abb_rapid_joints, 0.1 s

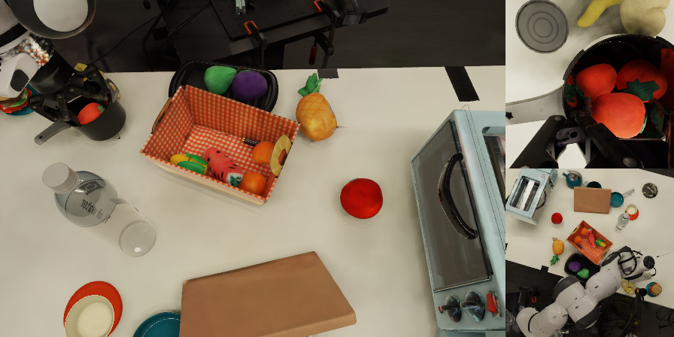R joints -56 37 -7 -106 15 135 -79, 288 -530 68, 2 15 -99, -11 98 14, 64. Camera 806 -366 631, -42 16 -89, 38 92 -2
MoveAbsJ [-55.9,36.6,-7.4,-106.4,15.1,134.6,-79.3], vmax, fine, tool0;
g_MoveTo 63.9;

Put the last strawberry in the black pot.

MoveAbsJ [-55.6,36.3,-7.7,-106.3,14.7,134.3,-78.8], vmax, fine, tool0;
g_MoveTo 64.4;
